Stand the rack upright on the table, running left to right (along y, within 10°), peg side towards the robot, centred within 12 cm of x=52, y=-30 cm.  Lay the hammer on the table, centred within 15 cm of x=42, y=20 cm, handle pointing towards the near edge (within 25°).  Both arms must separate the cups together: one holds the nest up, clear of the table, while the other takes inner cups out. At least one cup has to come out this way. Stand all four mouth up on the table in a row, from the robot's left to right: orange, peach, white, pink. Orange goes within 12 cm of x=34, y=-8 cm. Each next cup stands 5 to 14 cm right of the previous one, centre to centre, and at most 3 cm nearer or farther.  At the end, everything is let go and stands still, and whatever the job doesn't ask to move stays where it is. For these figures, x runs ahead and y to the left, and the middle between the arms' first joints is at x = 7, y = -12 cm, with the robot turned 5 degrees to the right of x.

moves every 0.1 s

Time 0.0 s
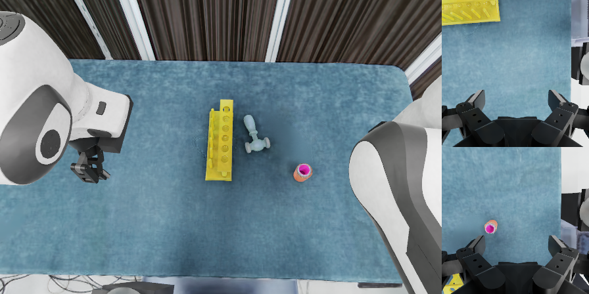C567 R568641291500600499488499401085e554555174 L442642303501600499488499401085e429555187

L512505507499505500465
L524511514499510501465
L536517521498515501467
L532516518497513501481
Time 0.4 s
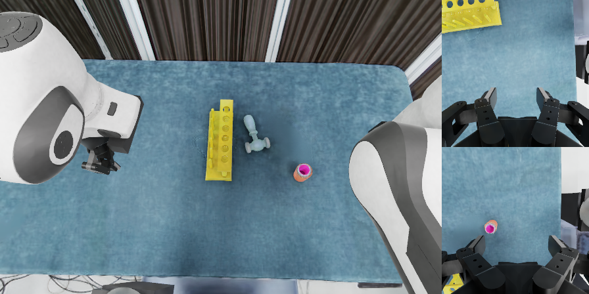C567 R568641291500600499488499401085e554555174 L447643306500600501481501402052e429554189

L534519521495514501495
L536520524495515501500
L540521527495517501500
L533518522495513500500
